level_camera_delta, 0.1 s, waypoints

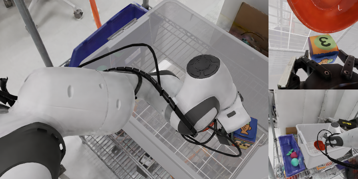R 306 758 318, 48 88 -3, 37 -17 91, 88. Camera 829, 0 86 51, 100 0 0

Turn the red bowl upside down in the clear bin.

R499450501500499500500
